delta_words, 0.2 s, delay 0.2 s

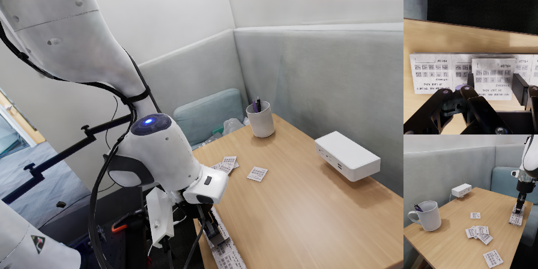R -148 468 319, 0 100 1, -34 -1 94, 50. Camera 503, -19 49 85, 93 37 0

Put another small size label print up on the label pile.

R right 2 up 14 away 15 cw 4 open 28
